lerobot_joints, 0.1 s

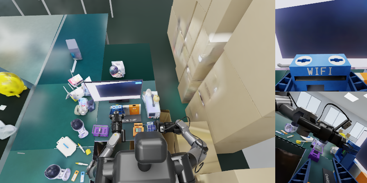R joints -29 -51 44 -71 22 -73 -59, 333 -62 238, -1 100 4, 87 -1 49, 42. L joints -9 25 -29 -104 -65 36 4, 526 193 247, 100 3 0, 3 -100 0, 84. Camera -94 36 1450, 55 -3 -83, -5 -100 0
{"right_j1.pos": -29.1, "right_j2.pos": -50.5, "right_j3.pos": 43.5, "right_j4.pos": -70.9, "right_j5.pos": 21.6, "right_j6.pos": -72.9, "right_j7.pos": -58.9, "right_grip.pos": 41, "left_j1.pos": -8.9, "left_j2.pos": 24.9, "left_j3.pos": -28.5, "left_j4.pos": -104.1, "left_j5.pos": -64.7, "left_j6.pos": 35.8, "left_j7.pos": 3.8, "left_grip.pos": 83}

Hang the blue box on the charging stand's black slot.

{"right_j1.pos": -29.1, "right_j2.pos": -50.5, "right_j3.pos": 43.6, "right_j4.pos": -70.9, "right_j5.pos": 21.6, "right_j6.pos": -72.9, "right_j7.pos": -58.9, "right_grip.pos": 42, "left_j1.pos": -9.6, "left_j2.pos": 24.7, "left_j3.pos": -28.3, "left_j4.pos": -102.7, "left_j5.pos": -65.4, "left_j6.pos": 35.3, "left_j7.pos": 2.8, "left_grip.pos": 66}
